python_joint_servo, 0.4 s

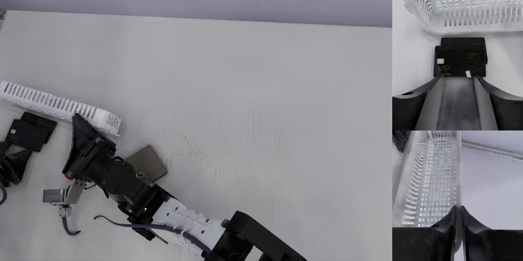R joints 57 147 96 51 5 -103, 406 247 115, 60 80 0, -16 12 98, 8. L joints 33 110 28 60 47 16, 378 411 18, 93 -27 -27, -27 -96 1, 50. Camera 138 0 752, 38 2 -92, 5 -100 0
right.servo_j([0.996, 2.561, 1.676, 0.893, 0.079, -1.798])
right.gripper.move(0.008)
left.servo_j([0.568, 1.926, 0.493, 1.045, 0.815, 0.287])
left.gripper.move(0.050)

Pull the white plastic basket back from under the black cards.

right.servo_j([0.962, 2.366, 1.543, 0.864, 0.111, -1.657])
right.gripper.move(0.000)
left.servo_j([0.519, 1.961, 0.549, 1.041, 0.766, 0.260])
